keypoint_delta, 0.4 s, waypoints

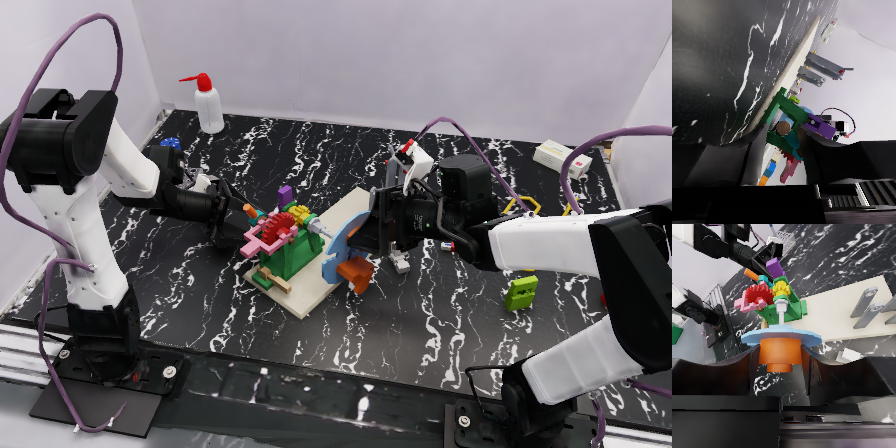R 50 580 587, -79 34 51, 61 40 69, 61. L -152 659 691, 87 44 24, 33 -86 38, 48. Camera 716, 0 69 72, 100 0 0

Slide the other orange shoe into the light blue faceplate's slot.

R496497507523513527473482472 L500500500502496502499504499
